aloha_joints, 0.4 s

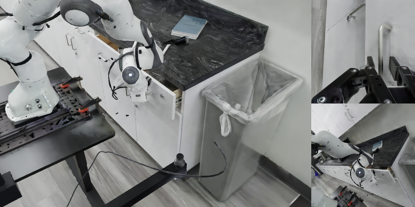R joints -58 48 33 -130 89 164 -47, 475 -87 -122, 47 48 -74, 82 7 56, 30. Camera -127 -1060 762, 43 63 -65, 82 -57 0
[-1.007, 0.837, 0.576, -2.277, 1.552, 2.862, -0.814, 0.34]

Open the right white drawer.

[-1.006, 0.852, 0.576, -2.265, 1.564, 2.872, -0.824, 0.34]
